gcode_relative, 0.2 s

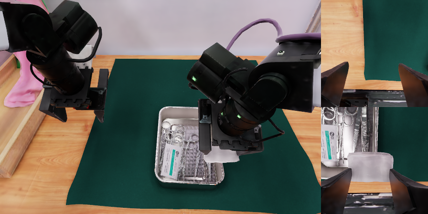R 195 -132 106, 43 0 -90, -2 -100 -1, 64. L 265 184 131, 36 1 -93, 1 -100 -1, 86. Camera -69 -10 494, 71 2 -70, 2 -100 -1

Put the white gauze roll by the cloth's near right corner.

T1 G91 G1 X5.3 Y-27.3 Z-2.1 A0.0 B-0.1 C-0.6 S52.8
